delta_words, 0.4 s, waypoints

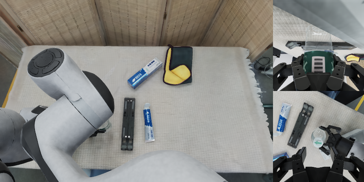R -167 577 165, 0 100 0, -92 0 -40, 53. L -172 787 164, 85 53 3, -3 0 100, 57. Camera 864, -1 92 39, 100 1 0

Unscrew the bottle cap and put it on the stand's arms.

R right 3 down 58 near 3 tipaway 0 L tipaway 0 close 40
